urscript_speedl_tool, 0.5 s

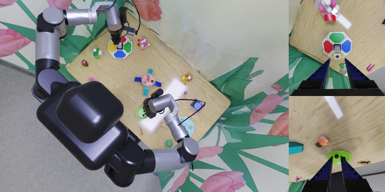R 6 1214 57, -24 97 -7, 30 0 -95, 27. L -163 1115 499, 1 100 0, -3 0 -100, 51. Camera 1235, 0 99 13, 100 0 0

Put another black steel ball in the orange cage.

speedl(in_tool([0.000, -0.001, 0.003, 0.00, 0.00, 0.00]), a=5) # right
rq_move(203) # right
speedl(in_tool([0.000, 0.000, 0.000, 0.00, 0.00, 0.00]), a=5) # left
rq_move(125) # left
